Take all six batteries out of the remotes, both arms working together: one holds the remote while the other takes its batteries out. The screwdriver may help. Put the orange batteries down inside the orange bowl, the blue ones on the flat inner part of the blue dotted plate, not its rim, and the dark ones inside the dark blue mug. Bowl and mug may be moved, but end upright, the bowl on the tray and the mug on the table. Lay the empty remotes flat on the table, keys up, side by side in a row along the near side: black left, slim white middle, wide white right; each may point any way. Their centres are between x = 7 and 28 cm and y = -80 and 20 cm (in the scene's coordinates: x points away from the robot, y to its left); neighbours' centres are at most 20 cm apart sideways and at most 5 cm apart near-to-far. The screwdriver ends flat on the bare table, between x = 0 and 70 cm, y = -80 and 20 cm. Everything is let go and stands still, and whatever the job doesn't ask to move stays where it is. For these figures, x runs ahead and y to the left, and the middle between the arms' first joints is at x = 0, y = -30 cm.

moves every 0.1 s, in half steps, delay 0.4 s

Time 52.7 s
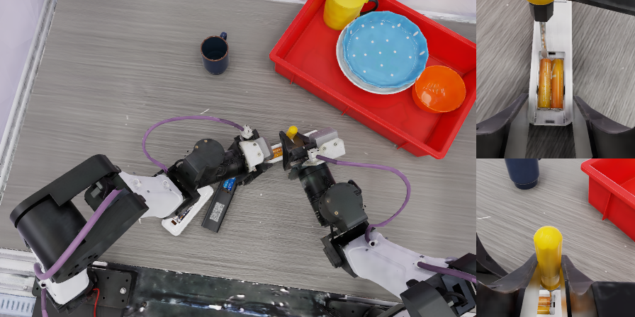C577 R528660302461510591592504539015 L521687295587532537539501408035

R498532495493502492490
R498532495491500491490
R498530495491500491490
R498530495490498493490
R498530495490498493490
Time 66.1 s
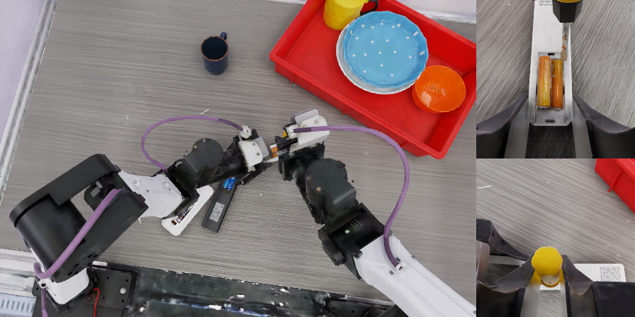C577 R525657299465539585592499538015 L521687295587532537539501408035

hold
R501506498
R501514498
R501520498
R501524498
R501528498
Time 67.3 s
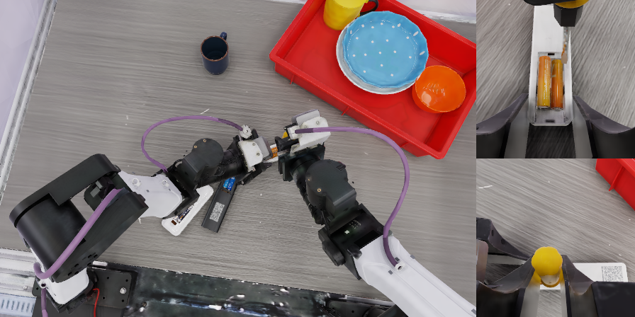C577 R526658299465539585593501538015 L521687295587532537539501408035

R501522498
R502520496
R501512498
R502508496
R502508496
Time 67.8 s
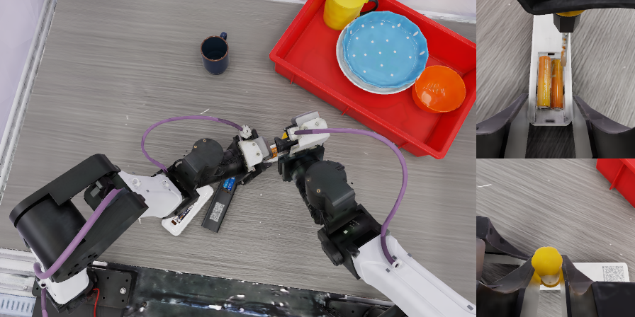C577 R526660299465539585593501538015 L521687295587532537539501408035

R502508496
R502508496
R502508496
R502508496
R502508496
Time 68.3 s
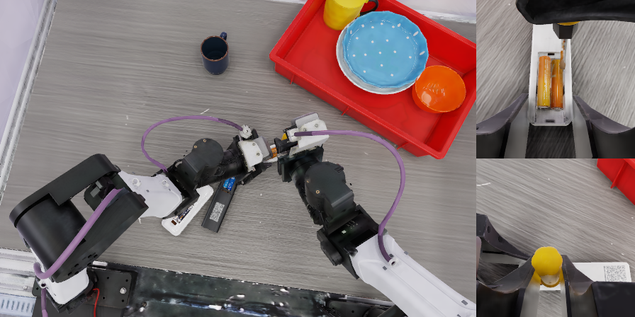C577 R525661299465538586593501538015 L521687295587532537539501408035

R502508496
R502508496
R502508496
R507506499
R513506500
R519506503
R524506506
R528506506
R529506505
R527504505
R529504505
R523502503
R521500502
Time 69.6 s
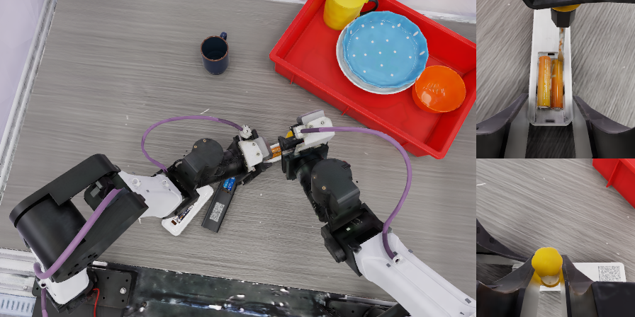C577 R528661300464538585593502538015 L521687295587532537539501408035

R515502501501502494490
R510506499502504492490
R508508498502504492490
R504512497502504492490
R504516497502504492490
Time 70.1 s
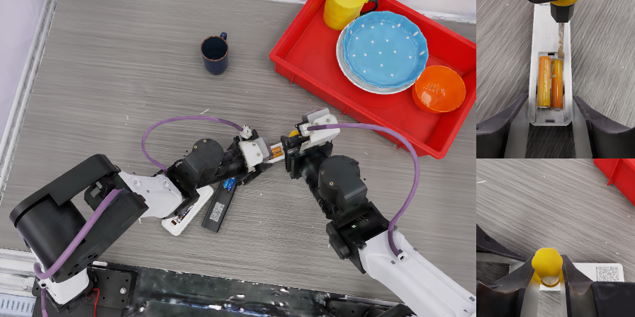C577 R529662301462539584592504540015 L521687295587532537539501408035

R501516498501504494490
R499510497501504494490
R499508497500504496490
R499508497
R499508497
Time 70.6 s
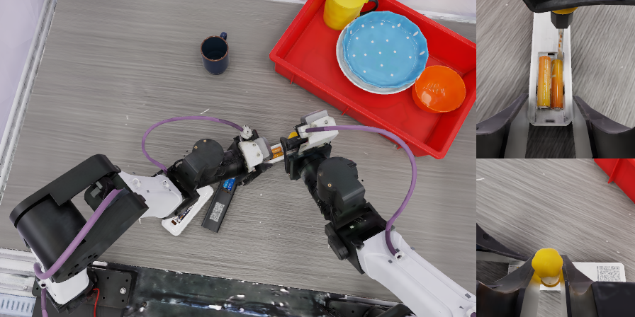C577 R529663300462539584592503539015 L521687295587532537539501408035

R499506497
R499506497
R499506497
R501506498
R501506498
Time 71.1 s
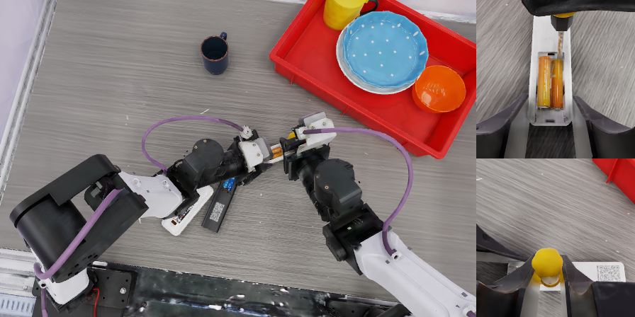C577 R529663300464539585592502538015 L521687295587532537539501408035

R501506498
R501504498
R501504498
R501504498
R501504498
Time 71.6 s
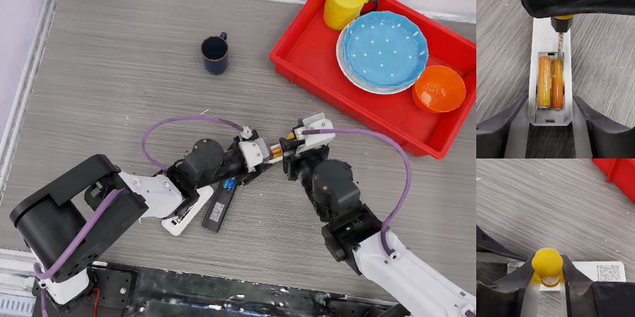C577 R529663300465539585593502538015 L521687295587532537539501408035

R501504498
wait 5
R508504502493500512490
R516504504487498527490
R525506509483498541490
R527506508479498548490
R520508504480500541490
R516508504484500534490
R512506502485502528490
R512508502486502531490
R514508503484502534490
R516510504483502536490
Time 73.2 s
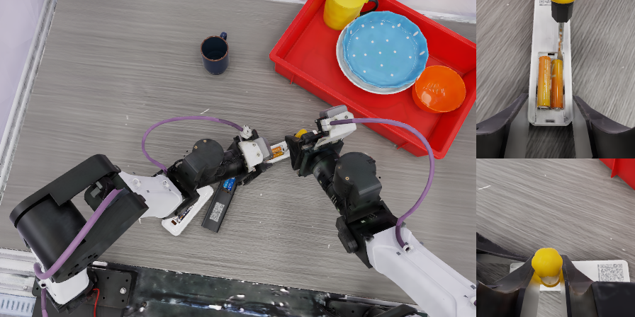C577 R532664302456537582590521538015 L521687295587532537539501408035

R514510503481500535490
R508508502485500528490
R504506500487502520490
R499506497491502513490
R499504497493502510490
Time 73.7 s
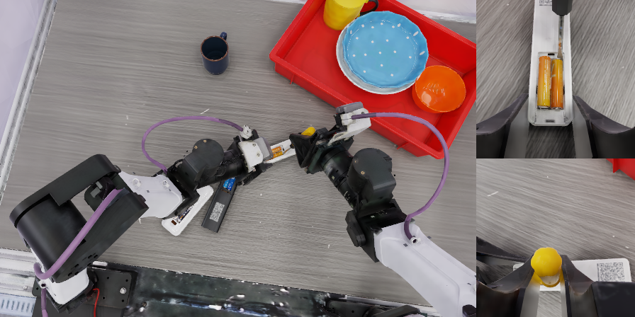C577 R535665303451534580586535537015 L521687295587532537539501408035

R499504497493502510490
R501500498494502506490
hold
hold
hold
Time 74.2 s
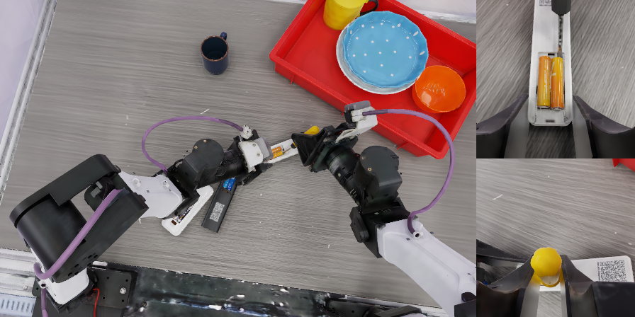C577 R536666303449534579583544534015 L521687295587532537539501408035

hold
hold
R496484507503498495490
R494470515504498488490
R488452514509498475490
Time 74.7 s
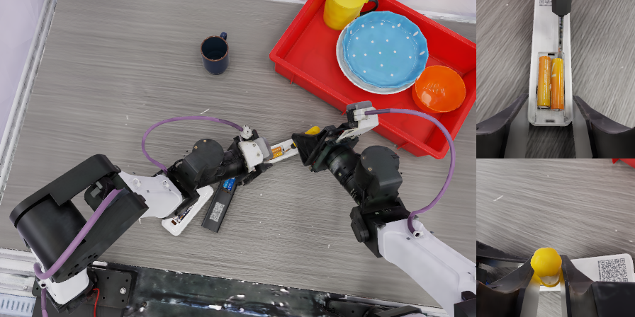C577 R536667303450534579583546532015 L521687295587532537539501408035

R486436513517498464490
R477422508526500455490
R471410507532500449490 L499500506
R474418511533502456490 L496500507
R483428516530504466490 L497500510
R494436524528508474490 L498500508
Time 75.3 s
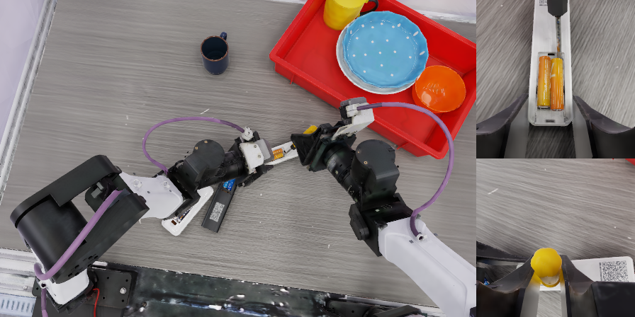C577 R535665303452541578586539533015 L522687293588532535537500407035

R496430532530510478490 L496500507
R492428532531508480490 L496500507
R491428529532508483490 L498500508
R495428531531508489490 L496500507
R498428533528508495490 L496500507
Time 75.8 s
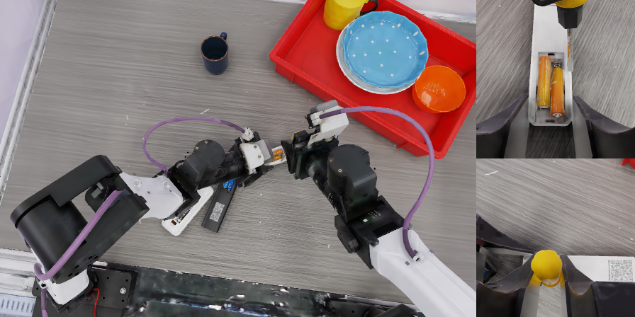C577 R529662299458547577591517539015 L522687293588532535537500407035

R499428536526508498490 L499500506
R499428536526506503490 L497500505
R493422537527506505490
R490416540530504507490
R491420538529504509490
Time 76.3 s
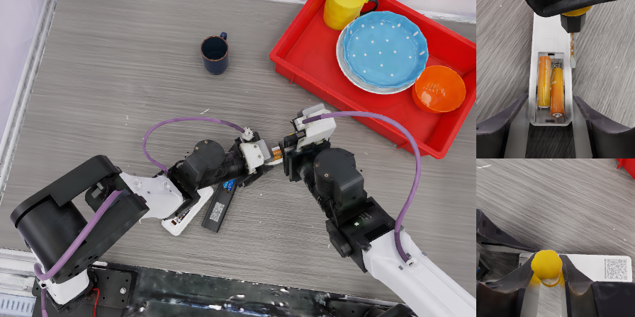C577 R528662298463550578592506540015 L522687294588532536538500407035

R488432530525502509490
R491452520519502508490
R492472511511500506490
R494488506505500503490
R497496501
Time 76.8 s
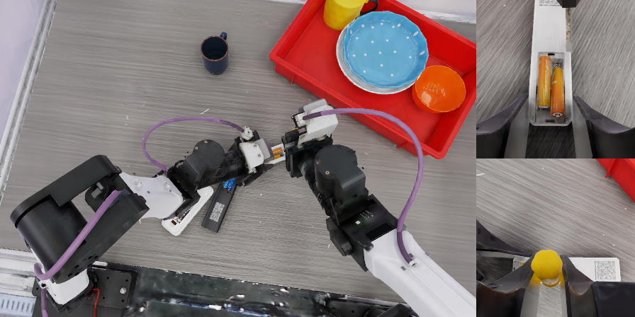C577 R529657300465546582592503538015 L521687294587532537539501408035

hold
hold
hold
hold
hold
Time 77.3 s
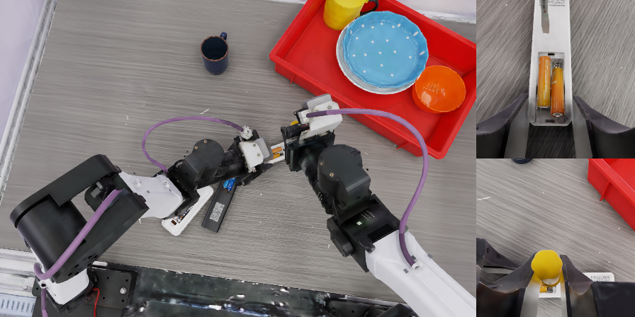C577 R528652302465539585593503537015 L521687294587532537539501408035

R499504497
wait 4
R511512483496500498490
R522520468494500494490
R526532460492500493490
R531554451489500492490
R526564460485500490490
R520572472485500490490
R514564483489500492490
R512560486490500493490
R510562490492500493490
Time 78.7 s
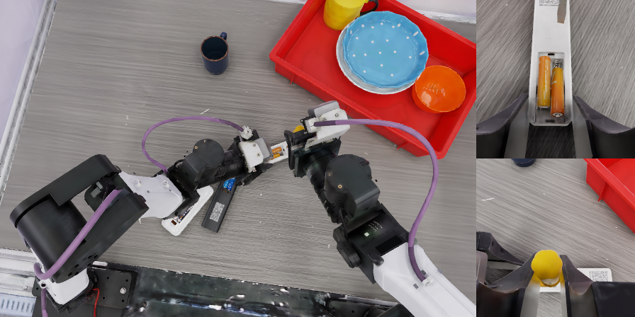C577 R530651299464537586593503538015 L521687295587532537539501408035

R509560491492500493490
R508558493494500494490
R508554493494500494490
R507552495494500494490
R506552497494500494490
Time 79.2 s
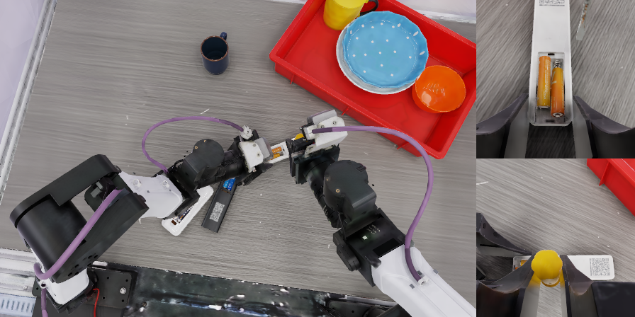C577 R531655297465540584593502538015 L521687295587532537539501408035

R507550495494500494490
R508546493494500494490
R510542490494500494490
R510538490494500494490
R511538488494500494490
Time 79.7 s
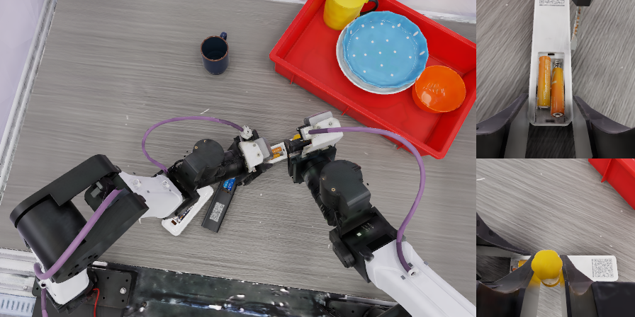C577 R530659298465540584593502538015 L521687295587532537539501408035

R511540488492500493490
R510538490491500495490
R508528493493500496490
R509528491493500496490
R507528488491500495490
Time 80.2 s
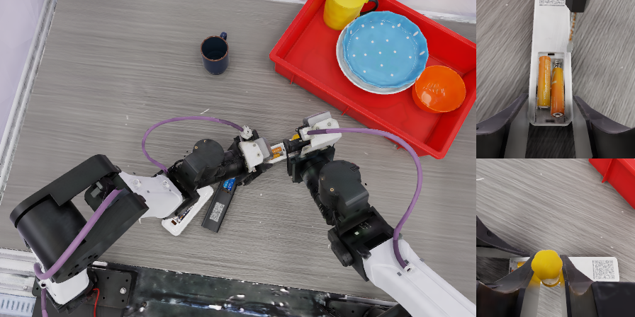C577 R530660298465540585593502538015 L521687295587532537539501408035

R507528488489500494490
R507528488489500494490
R506526489489500494490
R506526489489500494490
R506526489489500494490
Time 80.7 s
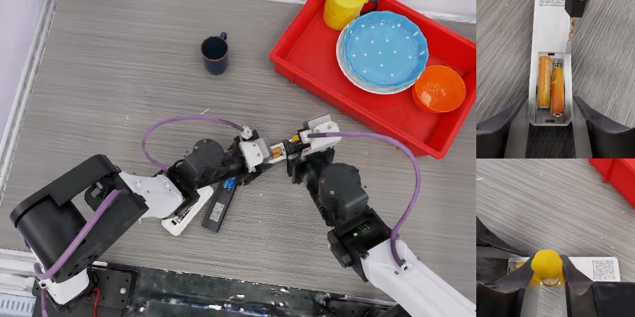C577 R530661298464538585592501538015 L521687295587532537539501408035

R506526489489500494490
R506524489491500495490
R505522491491500495490
R505522491491500495490
R505522491491500495490
R505522491491500495490
R505522491491500495490
R505522491491500495490
R505522491491500495490
R505522491491500495490
R505522491491500495490
R505522491491500495508
R505522491491500495500
R506522489491500495500
R506522489491500495500
R506522489491500495500
R505522496498500499500
R503520499506500501500
R504518497513500505500
R505518496518500505500
R507516492518500505500
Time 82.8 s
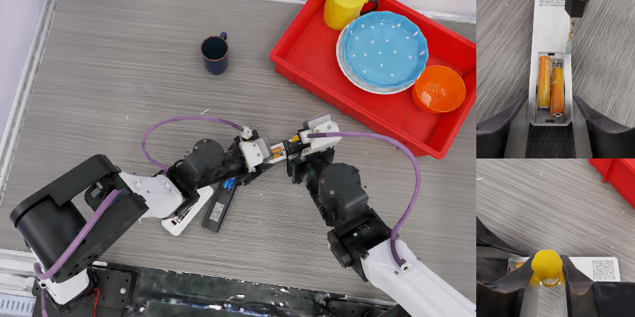C577 R530661298464538585592501538015 L521687295587532537539501408035

R505516491518500505500
R507516492518502505500
R507514492519502506500
R507514492519502506500
R507512492520502504500
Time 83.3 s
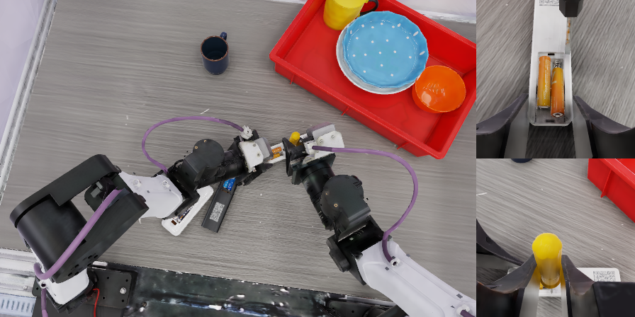C577 R530660299462525589592502539015 L521687295587532537539501408035

R507514492512502502500
R506512494507502499500
R506512494
R505512496
R505512496498502495500
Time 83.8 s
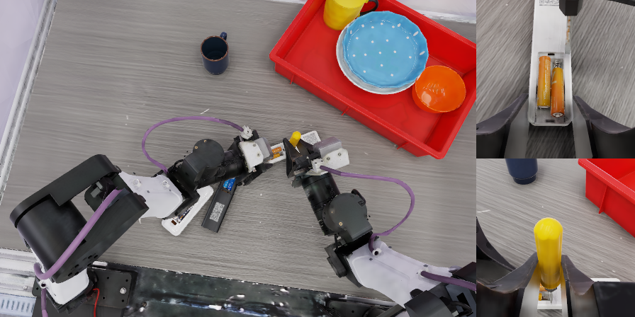C577 R530661298461509592592502539015 L521687295587532537539501408035

R504514497497502494500
R504514497496502495500
R504512497496502495500
R504512497
R505512498
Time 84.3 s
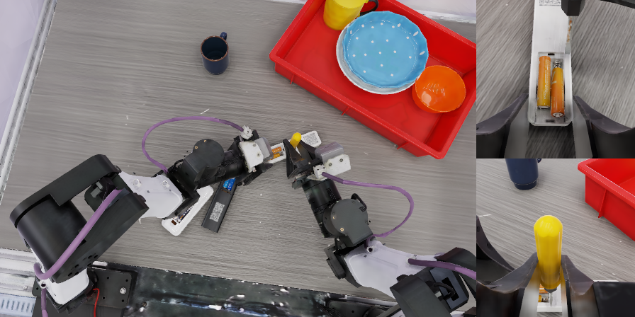C577 R531661298461505592592502539015 L521687295587532537539501408035

R505512498
R505512498
R505512498
R505512498
R505512498
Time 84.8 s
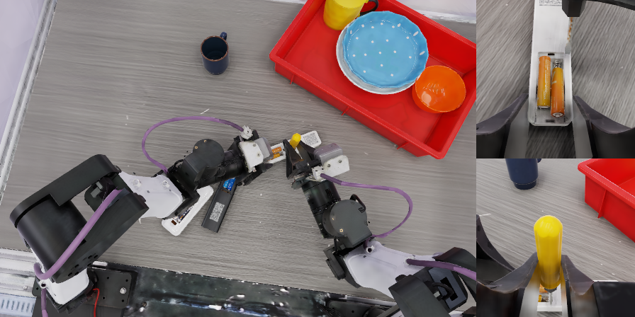C577 R530661298461505592592501539015 L521687295587532537539501408035

R505512498
R505512498
R505512498496502498490
R505512498
R505512498
R504512500
R504512500
R503498499
R503484499
R503470499
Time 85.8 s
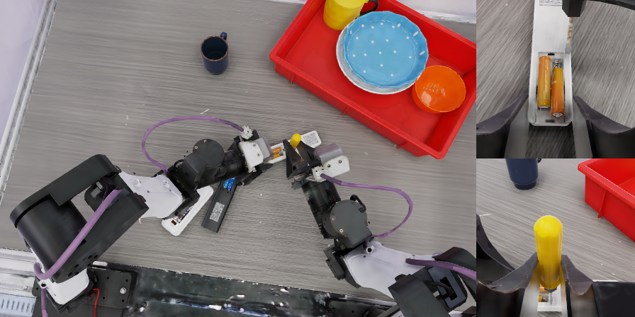C577 R530661298461505592592501539015 L521687295587532537539501408035

R500456500
R495438504 L500500500500500500525
R484386517520498513490 L502500501500500500525
R480384521524498518490 L498478499500500500521
R476382528530498521490 L496456495
R471380532535498523490 L492434493
R472378535536498526490 L490414493
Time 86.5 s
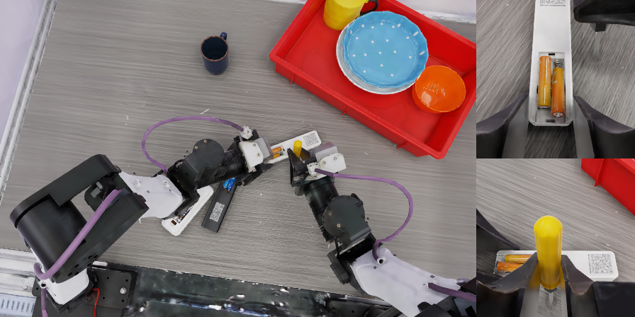C577 R533667294464522591593497537015 L521687295587532538539501408047

R472378535536498526490 L488396493507500492500
R472378535536496526490 L484386491508500489500
R473380533536496526490 L467398477505492496518
R477394526534496525490 L450412466498486504518
R483422518528498520490 L445428463496482507513
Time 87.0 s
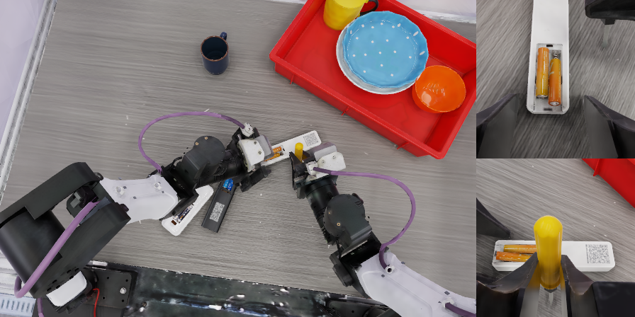C577 R534667293465527590593496537015 L519685293585539536540498408058

R471436507524498518490 L440446459493480510500
R457438500524496515490 L439464453492478511500
R446440496522496514490 L435478447489478512500
R436446493525498513490 L434480446489476512500
R431452492525502513490 L434480450489476512500
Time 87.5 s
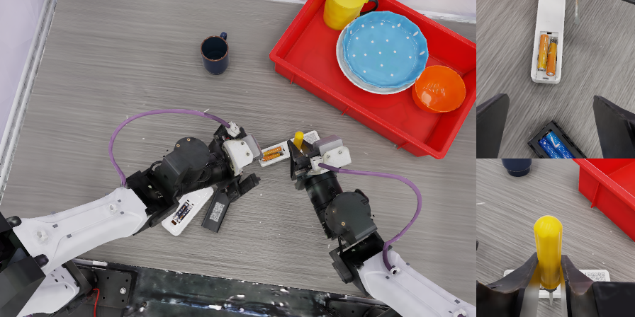C577 R532657297464516592593498537015 L509673288580545540545498411075

R427460492525502513490 L436482454490474510500
R455466499519506510490 L434490453489474512500
R489466508518510510490 L432496450489474512500
R510470510514512508490 L434498450489474512500
R513478509512510504490 L434502450489474512500
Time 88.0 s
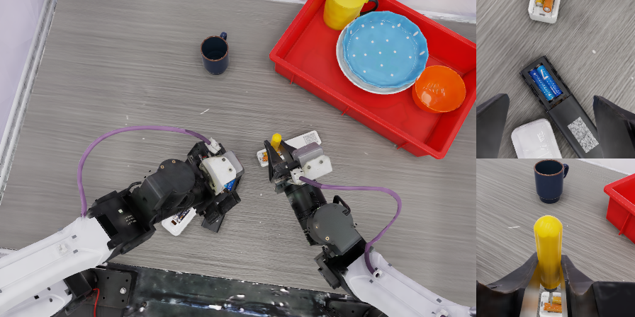C577 R518650294456505590590500544015 L496672276567560543555498417075

R510486507510506503490 L434506453489474512500
R508488507508506502490 L439510458490474510500
R506492506506504501490 L456506472494478506500
R505496503 L467504477496480503500
R504498502 L477502483498482499500
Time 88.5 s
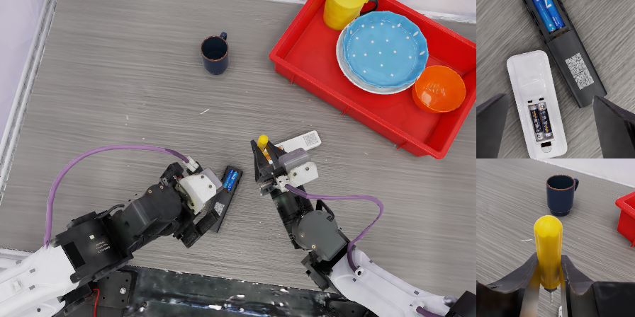C577 R514647293457499590590501543015 L482673265552573543565498424075

L481502485499484497500
R500504500 L487498491500486496500
R500506500 L494496494503488495500
R500506500 L499494497505490491500
R500506500 L503494499505490491500
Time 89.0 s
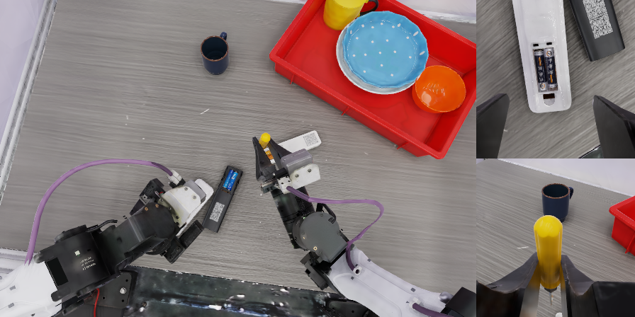C577 R514646294459495591591500541015 L471677257539582542572501431075

R498504499 L504494500506490489500
R498504499 L506492501506490489500
L508492502506492489500
L512490507507494488500
L517488511508494486500
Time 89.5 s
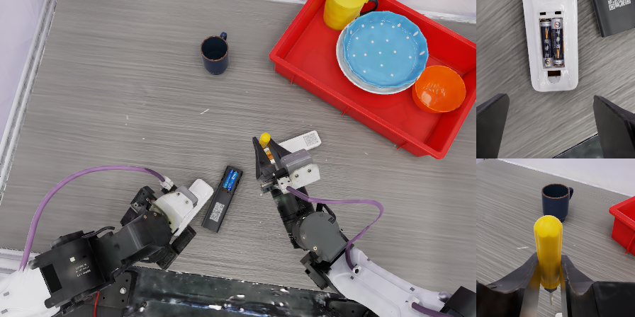C577 R514646294459495591591500541015 L466679254532585541575503434075

L520488513508496486500
L520488513509496484500
L523486512509496484500
L523486512510496485500
L525486513510496485500
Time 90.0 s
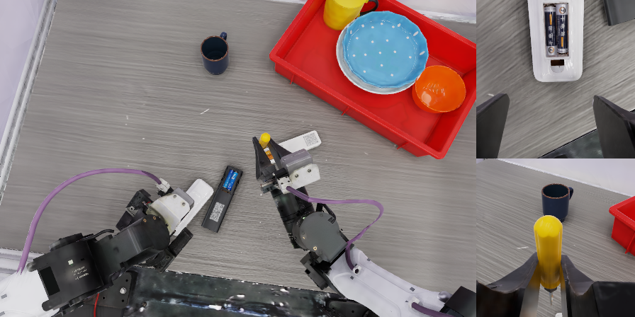C577 R514646294459495591591500541015 L464680252530587540576503436075

L522488514508498489500
L518490512506498489500
L513492509504500493500
L509496505
L504498502
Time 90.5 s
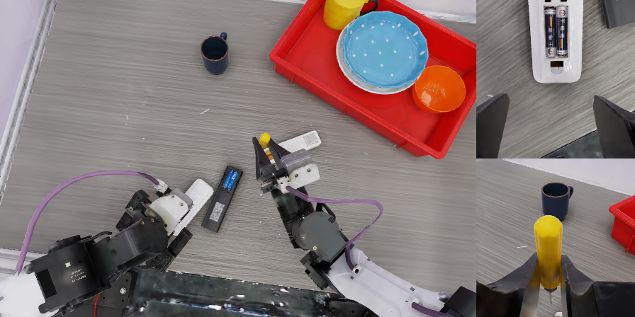C577 R514646294459496591591500541015 L464679252532585542577503437075

hold
hold
hold
hold
hold
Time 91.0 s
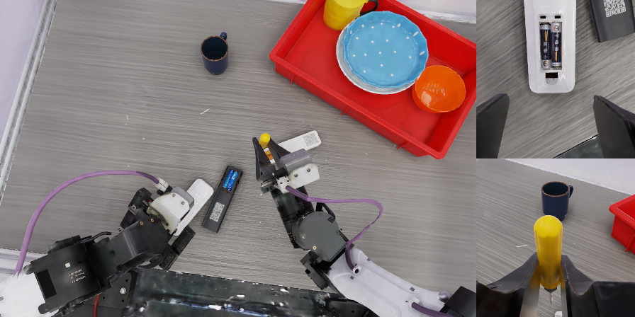C577 R514646294459496591591500541015 L467678254535583544578501437075

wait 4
L504518505
L510534510499498502500
L514546517
L520548522
L520536522503496495500
L524524520505498491500
L521514516505500491500
L516512513504500493500
L510510510503500495500
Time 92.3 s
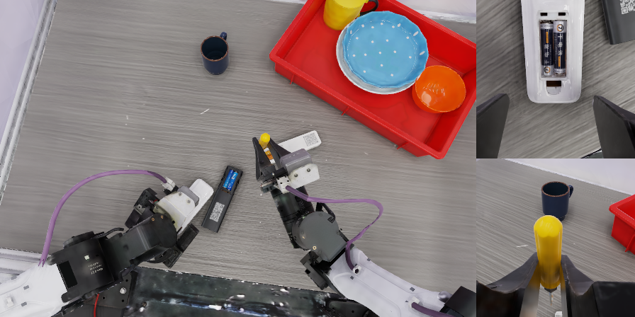C577 R514646294459496591591500541015 L466686254531585542578503438075

L510510507
L506508506
L503508504
L499508502500500500460
L497508501499500502460
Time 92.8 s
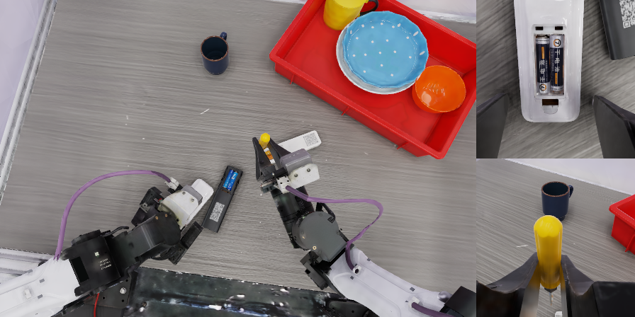C577 R514646294459496591591500541015 L469689256533583544578502438075

L497508501497498501470
L495508502498498504487
L496508500498498504487
L494508499496498503487
L494508499
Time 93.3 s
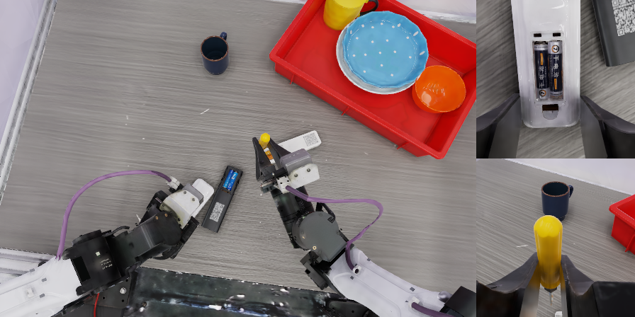C577 R514646294459496591591500541015 L470689256535582545578501438048

L492508498
L491508495
L491508495
L491488495503500499490
L493468496507500495490
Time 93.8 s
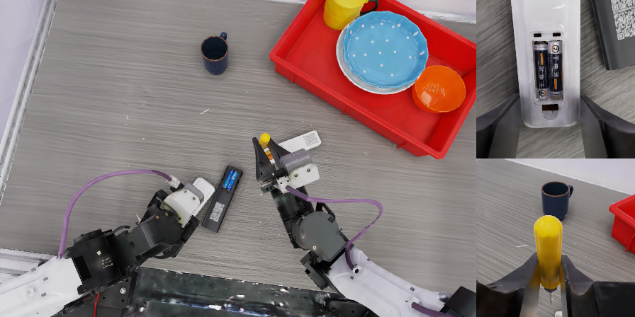C577 R514646294459496591591500541015 L470689257535582546578501438048

L493448501514500491490
L501430510518502487490
L510428540515512490490
L515430565511522497490
L520434572507526499490
L533436582506536497490
